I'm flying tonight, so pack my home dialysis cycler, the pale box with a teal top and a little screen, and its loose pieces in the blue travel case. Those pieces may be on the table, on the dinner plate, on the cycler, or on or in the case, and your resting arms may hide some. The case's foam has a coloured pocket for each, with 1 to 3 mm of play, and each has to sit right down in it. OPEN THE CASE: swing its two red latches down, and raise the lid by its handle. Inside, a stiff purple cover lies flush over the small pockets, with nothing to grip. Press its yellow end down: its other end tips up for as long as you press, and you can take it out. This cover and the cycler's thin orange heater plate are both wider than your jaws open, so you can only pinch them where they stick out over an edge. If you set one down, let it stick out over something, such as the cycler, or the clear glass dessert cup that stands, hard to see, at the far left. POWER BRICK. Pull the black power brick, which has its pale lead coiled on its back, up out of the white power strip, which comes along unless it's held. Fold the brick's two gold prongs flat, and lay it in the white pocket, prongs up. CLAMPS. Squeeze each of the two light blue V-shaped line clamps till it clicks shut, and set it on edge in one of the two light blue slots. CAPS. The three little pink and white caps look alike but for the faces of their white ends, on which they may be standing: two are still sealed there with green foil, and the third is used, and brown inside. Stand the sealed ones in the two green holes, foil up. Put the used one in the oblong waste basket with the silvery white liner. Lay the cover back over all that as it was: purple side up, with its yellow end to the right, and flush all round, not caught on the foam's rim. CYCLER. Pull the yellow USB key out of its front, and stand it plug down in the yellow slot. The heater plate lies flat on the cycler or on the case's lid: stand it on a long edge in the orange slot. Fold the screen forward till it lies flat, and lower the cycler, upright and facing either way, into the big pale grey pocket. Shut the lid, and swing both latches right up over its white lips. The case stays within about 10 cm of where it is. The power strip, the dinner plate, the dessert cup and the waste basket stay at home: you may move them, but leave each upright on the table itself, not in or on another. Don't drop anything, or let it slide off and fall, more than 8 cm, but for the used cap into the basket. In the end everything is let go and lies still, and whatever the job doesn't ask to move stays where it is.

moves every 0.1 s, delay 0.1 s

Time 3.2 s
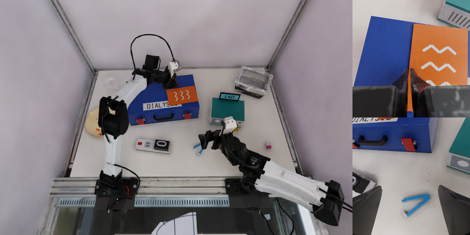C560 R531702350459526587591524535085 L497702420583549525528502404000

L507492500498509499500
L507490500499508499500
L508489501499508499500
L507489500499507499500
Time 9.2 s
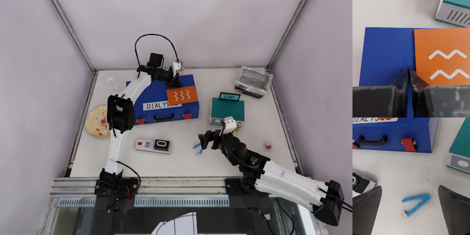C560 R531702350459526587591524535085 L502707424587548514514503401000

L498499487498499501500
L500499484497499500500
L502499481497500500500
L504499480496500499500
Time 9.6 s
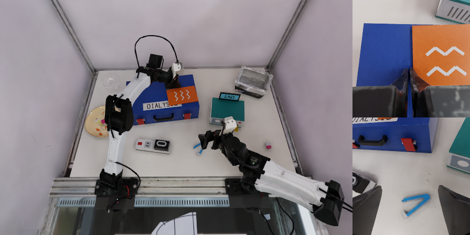C560 R531703350459526587591524535085 L500707422585550516516505401000

L506499478496501499500
L508500477495501498500
L509500475494501498500
L511500473494502497500
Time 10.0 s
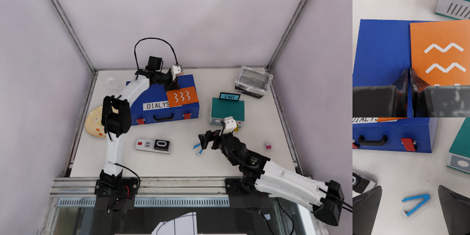C560 R531703350459526587591524535085 L499707420584551519517508402000

L512500472493502497500
L513500473492503497500
L513500474492503497500
L514500474492503496500
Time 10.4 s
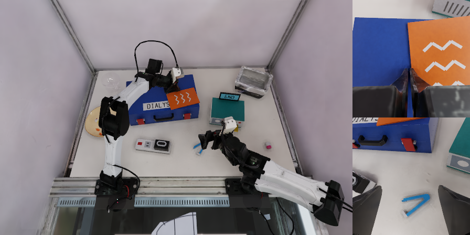C560 R531703350459526587591524535085 L499707417583552521519509402000

L514500472492503496500
L514500471491504496500
L514500475491504496500
L514500478491504496500
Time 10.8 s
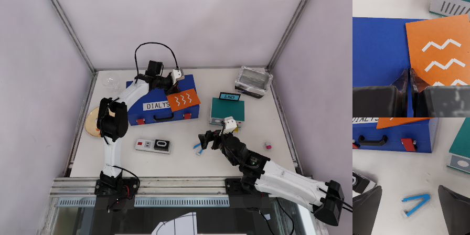C560 R531703350459526587591524535085 L499707414583551521519510402000

L513499479492504496500
L513500479492504496500
L513500479492504496500
L513500480491504496500
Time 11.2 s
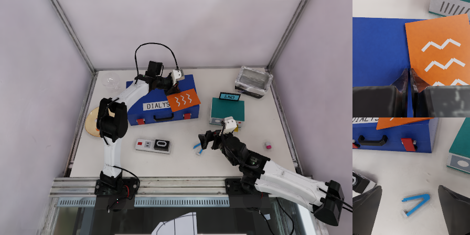C560 R531703350459526587591524535085 L499707414583551522519510402000

L513500480491504496500
L513500481492504497500
L511500483493504497500
L508500488495504497500
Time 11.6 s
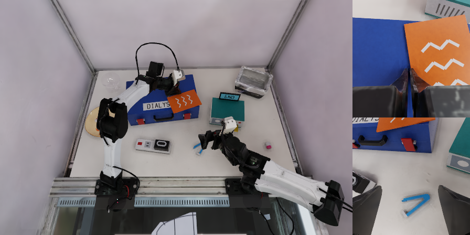C560 R531703350459526587591524535085 L501707411583551520519506402000

L505500492497504497500
L503499495498503498500
L503499498
L502499499
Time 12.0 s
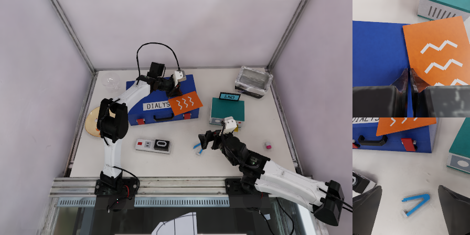C560 R531703350459526587591524535085 L502707409585551516517502402000

L502499500
L501499501
L501499502
L501499503
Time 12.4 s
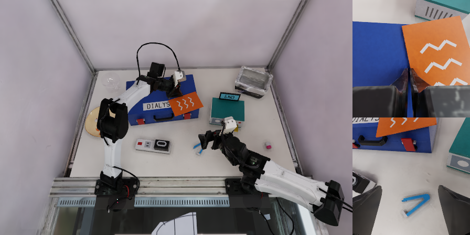C560 R531703350459526587591524535085 L502707408585551514516500401000

L501499503
L501499504
L501499504
L501499504
R520487502495501495500 L498487507
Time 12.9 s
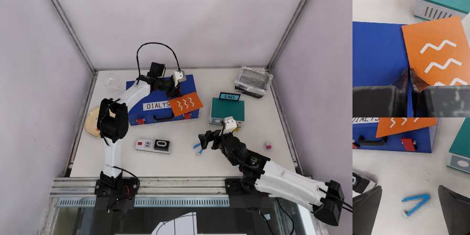C560 R531703350459526587591524535085 L502707408585551514516500401000

R539474504490502490500 L496475511502499500500
R548464505488502488500 L494469503505498502514
R543462499488498488500 L491463495511496503507
R534476492486492486500 L489456489516495504506
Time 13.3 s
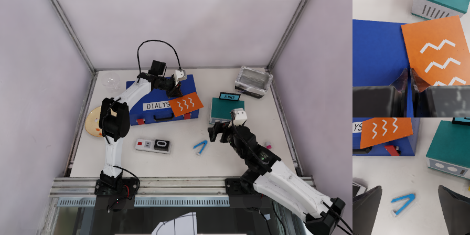C560 R542696354468533589594522525085 L502707407584553511516495401001

R520495489486490487500 L488456495518494503500
R520494490486491487500 L486450496521492503505
R521488491487491488500 L484447499526491503505
R528476494488493488500 L480444497529489504500
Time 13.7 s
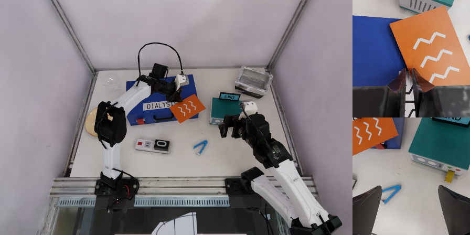C560 R554689354473548583596515523085 L501705397579560511516496401008

R522478496492494491500 L484443506529491502500
R520480494492492491500 L486439509531490501506
R522482492490491491500 L485442510532489502506
R529474495490493490500 L482447504532488504500
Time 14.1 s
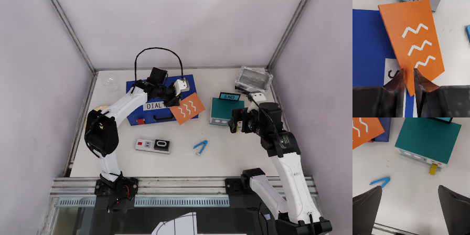C560 R563682354478558578597509521085 L498700389573565520519508402013

R526475497492494491500 L483443502536487505506
R517482494492492492500 L483441503539486505506
R511487491493492493500 L484445506541484506509
R511487492494493494500 L486449510542483506506
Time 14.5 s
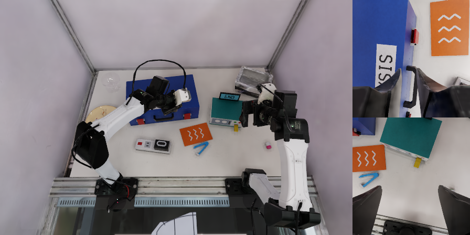C560 R573676355483567572598504520085 L494697379563570532520526405021

R507488494497495496500 L488453515542482506509
R503491495499495497500 L489456517542481505506
R498494495500495499500 L489455518542481504509
R498494496501496499500 L489453518542480502506
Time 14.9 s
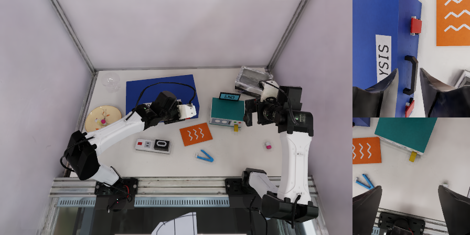C560 R576675354484572568598501522085 L493699372549571551516550415031

R498492498502497499500 L490451518543480501509
R498491499502497499500 L491450517543480500506
R498492499502498500500 L493452516542480499500
R498495500 L494454516541480498500
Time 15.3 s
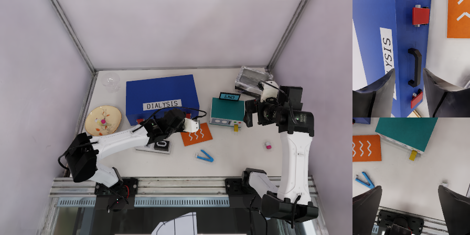C560 R576674354483572568597500524085 L493701368535562570507573432040

L497463518540479497500
L499474519539478498500
L503482520538479497500
L505483520537479496500
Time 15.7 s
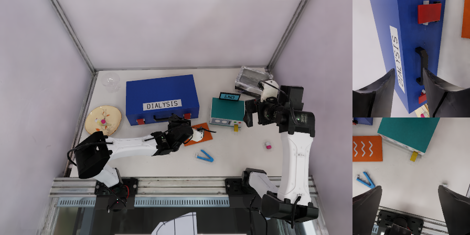C560 R575673354482571568597501525085 L494704368525548584500587451040

L506477520534481492500
L504472518531482488500
L499462515526485484500
L497461512523486483500
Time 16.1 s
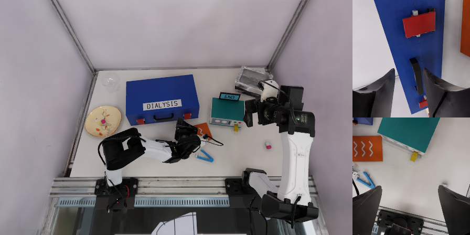C560 R575673354482571568597501525085 L499715370514530594487595471040

L496463510521486483500
L496469509519487484500
L494469508516488484500
L494465508515489483500
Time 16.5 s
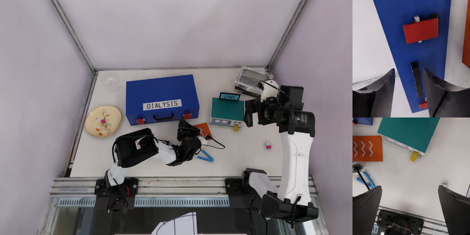C560 R575673354482571568597501525085 L502718372510518598484597484040

L495461508514489481500
L496465508514489482500
L497468508513489483500
L498469508513489483500
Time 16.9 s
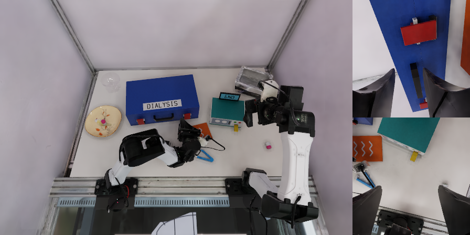C560 R575673354482571568597501525085 L502718372509513599483598488040

L497466507513490482500
L495464507512490481500
L493462506510491480500
L492461506509491480500
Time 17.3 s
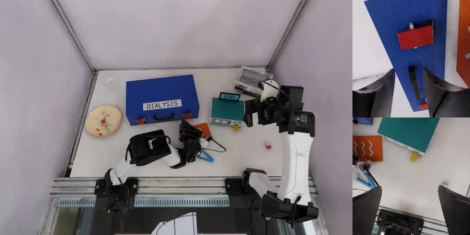C560 R575673354482571568597501525085 L504720373508509599480598493040

L492462506509491480500
L492463506509491480500
L493465505508493480500
L494472503506495483500
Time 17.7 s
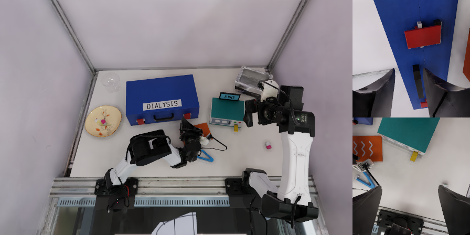C560 R575673354482571568597501525085 L504717373505505600484599495040

L494478502505497487500
L496483502504498489500
L498490502503499492500
L499497502501500496500
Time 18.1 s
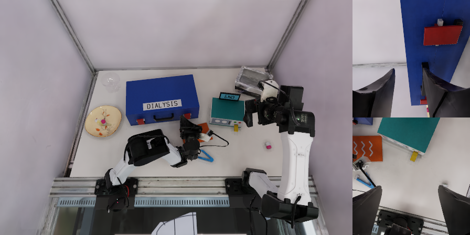C560 R575673354482571568597501525085 L503712373501501600496600499040

L500500502
L501501502
L502501501
L502501501
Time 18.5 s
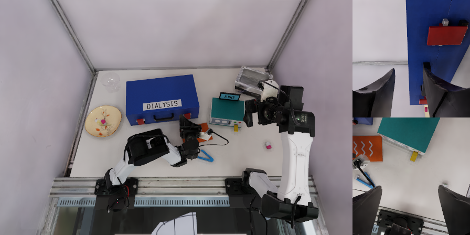C560 R575673354482571568597501525085 L502711373500500600498600500040

L502501500
L502501500
L501486497
L502472493
L501471493
L499472491498501499500
L497479490497501499500
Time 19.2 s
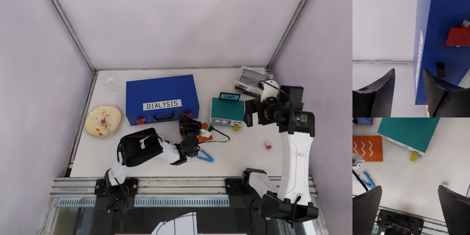C560 R575673354482571568597501525085 L502702373500499600503600501040

L491493491494501494500
L485502492493501488500
L480514493491501483500
L478524493490501482500
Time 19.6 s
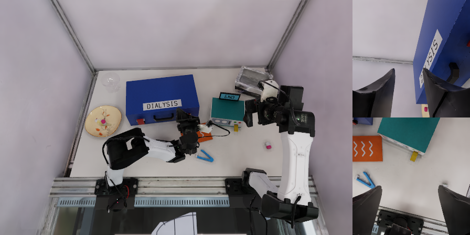C560 R575673354482571568597501525085 L499693372500500600517599500040

L478530493488501482500
L478530495488501481500
L476530497487499480500
L476530496486498480500
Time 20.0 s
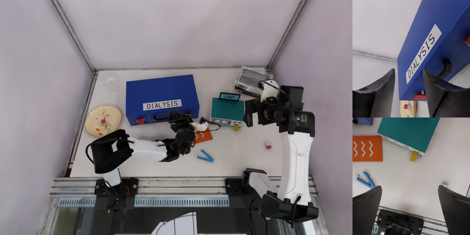C560 R575673354482571568597501525085 L493693371502507600541591492040

L477530496485497480500
L477532494485497481500
L477533494484496482500
L477533493484496482500
